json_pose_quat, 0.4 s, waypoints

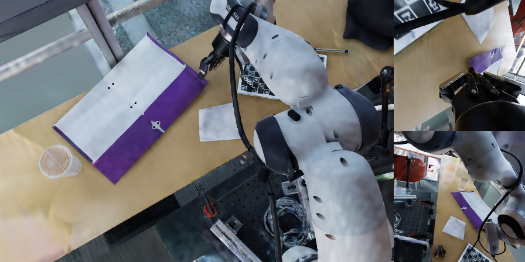R 678 -49 35, -12 64 -76, -24 72 65, 3. Camera 298 184 989, 22 -12 -97, -48 -88 0
{"arm": {"position": [0.678, -0.049, 0.035], "rotation": [0.013, 0.135, -0.927, -0.348], "gripper": 0.003}}

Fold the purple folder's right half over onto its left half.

{"arm": {"position": [0.644, -0.040, 0.101], "rotation": [-0.003, 0.140, -0.963, -0.228], "gripper": 0.000}}
